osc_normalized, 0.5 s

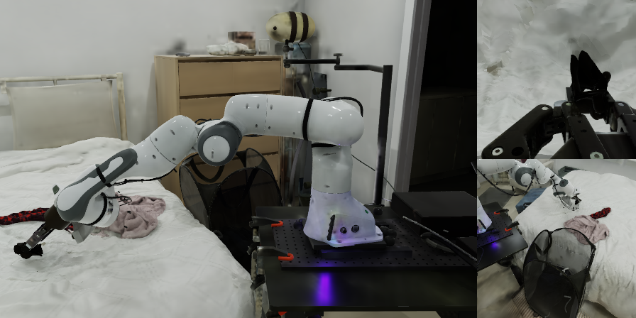R 902 -57 115, 73 3 -69, 2 100 6, 29. Camera 304 1091 712, -3 -96 -27, -100 4 0

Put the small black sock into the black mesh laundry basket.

[-0.356, -0.429, 0.473, 0.087, 0.076, -0.211, 1.00]
